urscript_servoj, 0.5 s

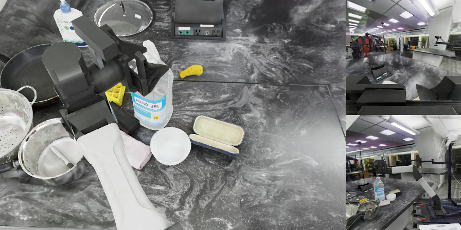R joints 0 126 124 6 77 -5, 538 -161 324, 24 -97 2, -97 -24 2, 71. Camera 152 1 757, 47 -26 -84, -47 -88 1
servoj([0.0081, 2.2045, 2.1697, 0.1044, 1.3385, -0.0824])
rq_move(10)

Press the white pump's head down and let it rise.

servoj([-0.0410, 2.2073, 2.1652, 0.0967, 1.2000, -0.0785])
rq_move(8)
